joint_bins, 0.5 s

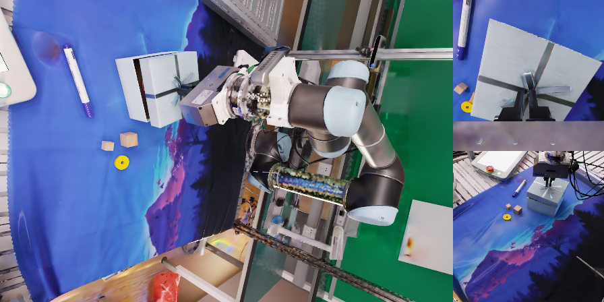R joints -22 -79 91 -106 -90 24, 582 -115 132, 6 -3 -100, -72 -70 -2, 7. Camera 991 -52 579, -81 11 -58, -59 -17 79

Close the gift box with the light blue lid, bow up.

128 135 123 128 128 128 0
